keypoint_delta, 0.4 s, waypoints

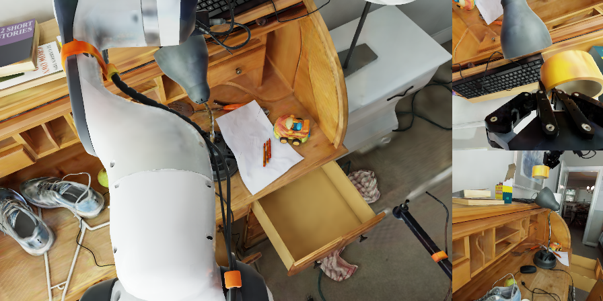R -131 562 637, -11 86 50, -98 -3 -17, 11. Camera 1311, 0 87 49, 100 0 0

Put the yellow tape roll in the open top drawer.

R646514444524509478546510494
